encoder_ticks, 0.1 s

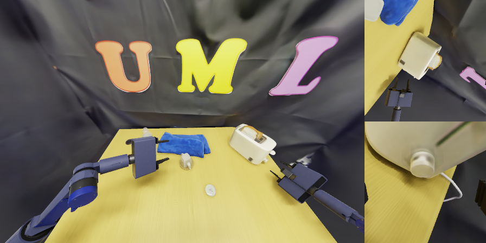R joints -76 46 117 -118 55 33 -57, 646 -542 81, 89 9 -44, 40 -59 70, 72. L joints 12 79 -47 -107 -36 53 -117, 653 77 235, 53 -77 -37, 58 0 82, 82. Base. Camera 359 -1 650, 78 0 -63, 0 -100 0
1183,2574,3376,702,2675,2420,1403,72,2182,2950,1510,831,1641,2648,719,82,0,0,2048

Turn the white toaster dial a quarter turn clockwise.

1188,2573,3371,708,2675,2419,1402,70,2182,2950,1510,831,1641,2648,719,82,0,0,2048
